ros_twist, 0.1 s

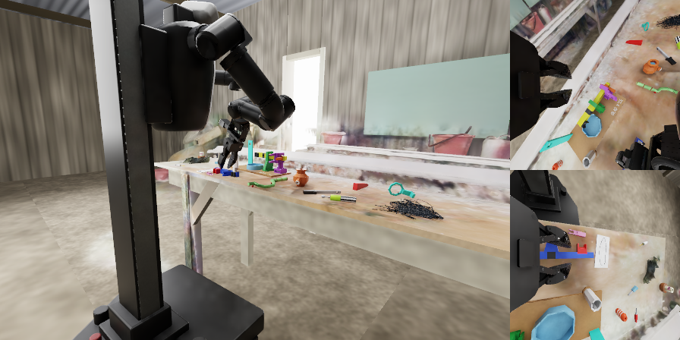R 328 96 35, 6 49 -87, 99 -12 -1, 40. L 549 -60 247, 33 -32 -89, -29 86 -42, 26. Camera -577 -840 258, 76 62 -18, 63 -77 0

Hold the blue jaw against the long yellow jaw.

right_twist: {linear: {x: 0.005, y: 0.008, z: -0.015}, angular: {x: 0.00, y: 0.00, z: 0.00}}
right_gripper: {position: 0.040}
left_twist: {linear: {x: 0.000, y: 0.000, z: 0.000}, angular: {x: 0.00, y: 0.00, z: 0.00}}
left_gripper: {position: 0.026}
